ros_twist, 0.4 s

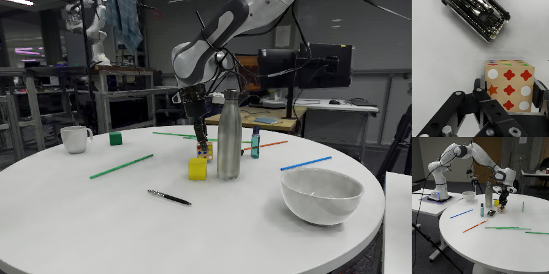R 678 -50 49, -18 -12 -98, -54 84 -1, 54. Camera 196 605 285, 57 -78 -24, -81 -59 0

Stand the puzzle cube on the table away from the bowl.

twist: {linear: {x: -0.001, y: -0.001, z: -0.003}, angular: {x: 0.00, y: 0.00, z: 0.00}}
gripper: {position: 0.014}
